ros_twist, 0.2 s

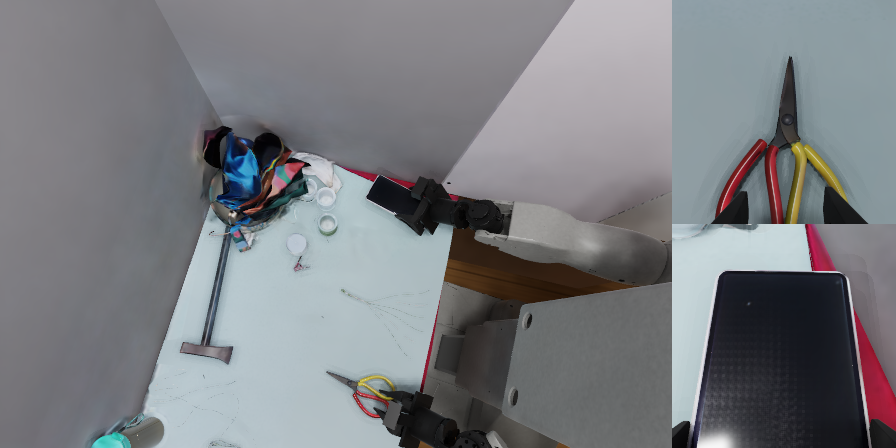R 354 -296 41, 75 -17 -64, -21 -98 1, 77. L 294 156 76, 75 -6 -66, -8 -100 0, 34. Camera 428 52 966, 8 -25 -96, -95 -30 0

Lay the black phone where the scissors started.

right_twist: {linear: {x: 0.016, y: 0.099, z: 0.000}, angular: {x: -0.01, y: 0.01, z: 0.03}}
right_gripper: {position: 0.036}
left_twist: {linear: {x: 0.000, y: 0.000, z: 0.000}, angular: {x: 0.00, y: 0.00, z: 0.00}}
left_gripper: {position: 0.035}
